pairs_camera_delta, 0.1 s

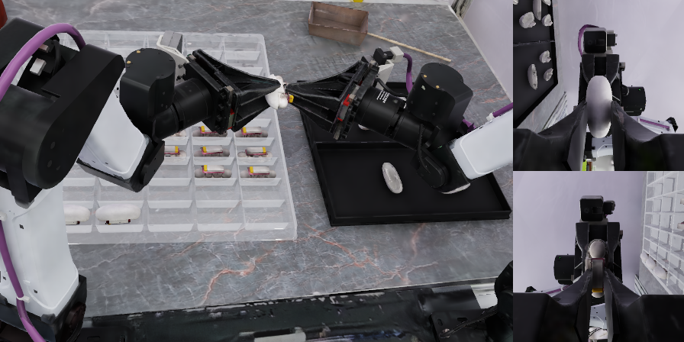R 55 -112 793, -88 -44 19, -15 63 76, 13. L 14 -112 785, 74 -42 52, 16 -63 -76, 22. Camera 713, 16 -62 -77

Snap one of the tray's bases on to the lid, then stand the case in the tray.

R: position x=+2 y=-2 z=+3 rotation rx=-0.6 ry=+1.0 rz=+0.4 grip=-13 | L: position x=-3 y=-2 z=+2 rotation rx=+0.1 ry=-0.6 rz=-0.8 grip=-22
